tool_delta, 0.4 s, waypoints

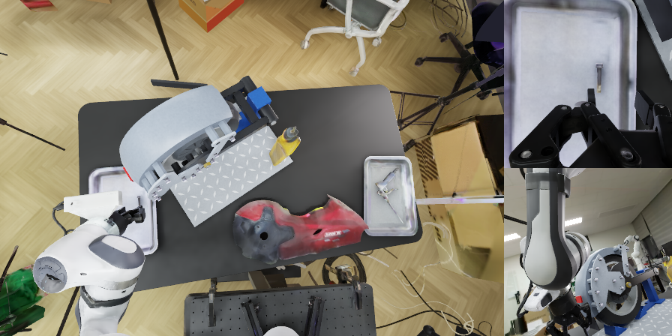R -282 815 -1, 5 94 34, 99 -9 11, 49. Camera 904, 13 98 17, 99 -13 0

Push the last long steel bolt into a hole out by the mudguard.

R506491511502502497500
